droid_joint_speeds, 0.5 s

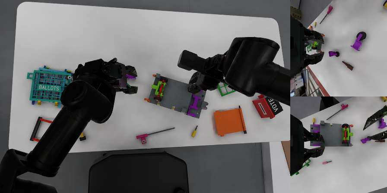R joints -86 -27 99 -88 -57 72 25, 466 -129 84, 0 4 -100, 94 -34 -1, 16. L joints -33 33 -40 -91 172 -30 67, 483 84 67, 8 -60 -80, 100 7 5, 40. Camera 300 194 843, 15 -18 -97, -3 -98 18

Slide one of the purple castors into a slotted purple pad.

[0.42, 0.08, -0.85, 0.36, -1.09, 0.55, -1.50, 1.00, 0.29, -0.15, 0.59, 0.53, 0.16, 0.65, -0.01, 0.59]
